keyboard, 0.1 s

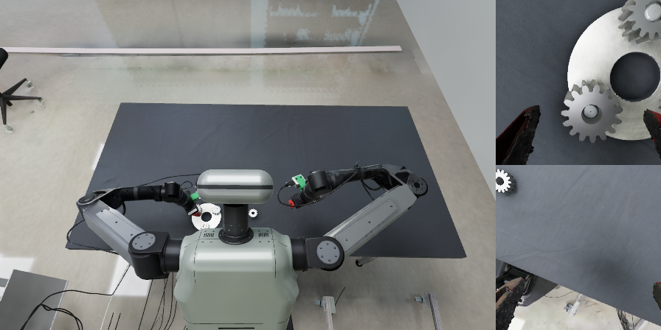R 216 960 392, -4 99 13, 92 -1 38, 92. L -244 1139 443, 23 97 12, 48 -1 -88, 74. Camera 1198, 0 86 51, 100 0 0

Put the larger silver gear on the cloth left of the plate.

L> f5 w1 x9
